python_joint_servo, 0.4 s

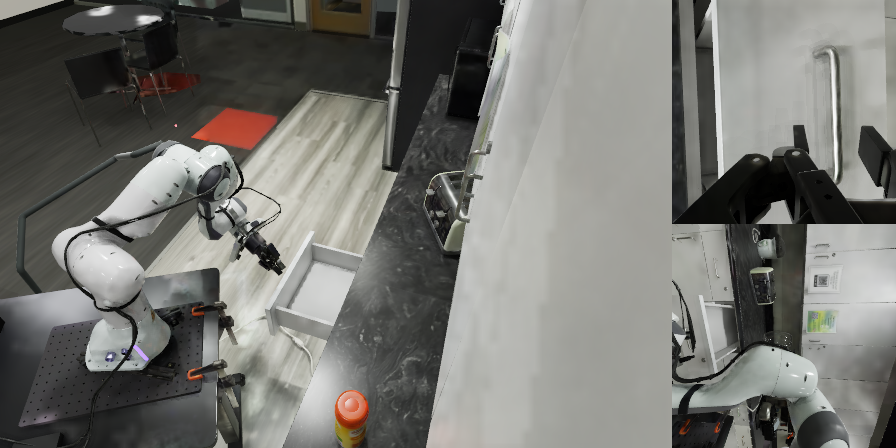R joints 43 65 17 -99 -77 96 69, 418 289 -105, 57 -72 -40, -32 26 -91, 39. Camera 401 -735 1050, 16 72 -68, 98 -22 0
arm.servo_j([0.749, 1.135, 0.292, -1.730, -1.348, 1.673, 1.212])
arm.gripper.move(0.039)

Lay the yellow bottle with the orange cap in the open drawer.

arm.servo_j([0.751, 0.873, 0.316, -1.924, -1.209, 1.564, 1.434])
arm.gripper.move(0.088)
